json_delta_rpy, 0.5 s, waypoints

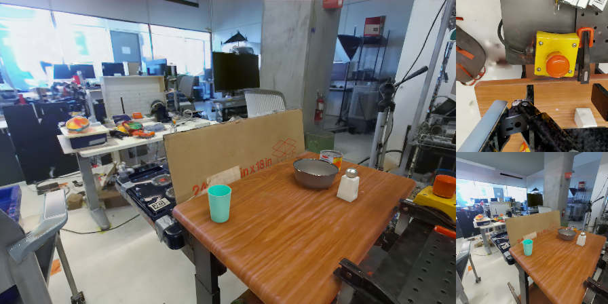R 317 -187 173, 5 -1 -100, -4 100 -1, 64. Camera 255 423 294, 76 -56 -33, -59 -81 -1

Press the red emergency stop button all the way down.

{"arm": {"position": {"x": -3.9, "y": 3.9, "z": 5.0}, "rotation": {"roll": 0.0, "pitch": 1.4, "yaw": -1.7}, "grip": 1.00}}
